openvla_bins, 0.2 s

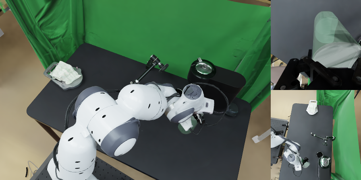R 314 134 1134, 27 38 89, -50 -73 46, 77. Camera 1203, 0 -54 -84

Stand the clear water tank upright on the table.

128 127 128 127 128 127 255
